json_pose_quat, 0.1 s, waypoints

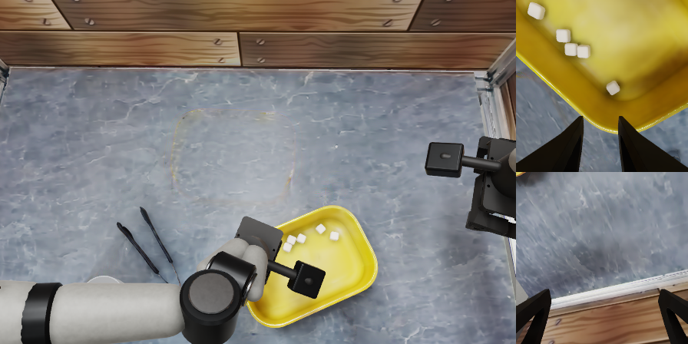R 423 -333 207, -1 0 -100, 96 -27 -1, 89. L 341 -2 115, 16 -10 -98, -92 35 -19, 28. Camera 254 -24 777, 33 4 -94, 4 -100 -3
{"right": {"position": [0.423, -0.333, 0.207], "rotation": [0.002, -0.798, -0.603, 0.005], "gripper": 0.089}, "left": {"position": [0.341, -0.002, 0.115], "rotation": [0.038, -0.563, 0.821, -0.088], "gripper": 0.028}}

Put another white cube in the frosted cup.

{"right": {"rotation": [0.004, -0.795, -0.607, 0.006]}, "left": {"position": [0.350, -0.040, 0.111], "rotation": [0.029, -0.581, 0.808, -0.091], "gripper": 0.030}}
